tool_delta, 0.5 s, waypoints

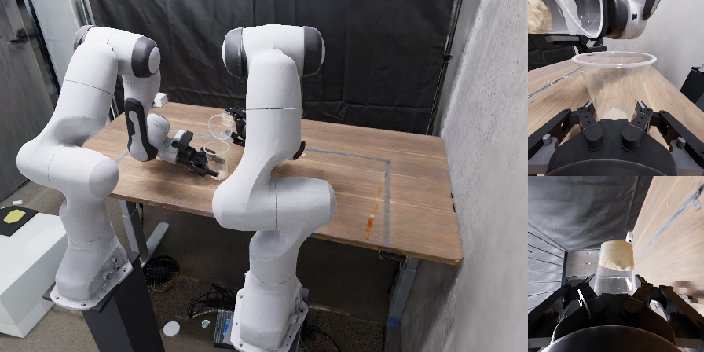R -134 678 1270, -76 3 65, 0 100 -4, 77. L -166 826 1190, 94 29 -17, -18 0 -98, 75. Camera 863, 0 59 81, 100 0 0

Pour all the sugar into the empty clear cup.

R486491498510499478499 L500500500500500500501
